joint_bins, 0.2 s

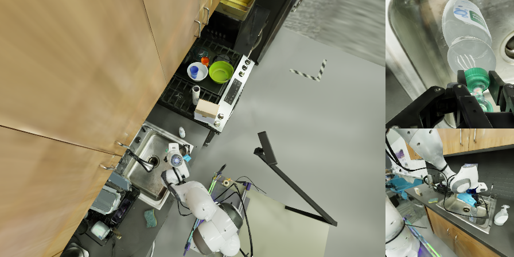R joints -5 1 -28 -144 10 165 -18, 463 -295 220, 30 -14 -94, 40 92 -1, 31. Camera 247 -208 1466, 10 -25 -96, -93 -36 0

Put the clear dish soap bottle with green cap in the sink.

130 128 126 128 129 128 127 0
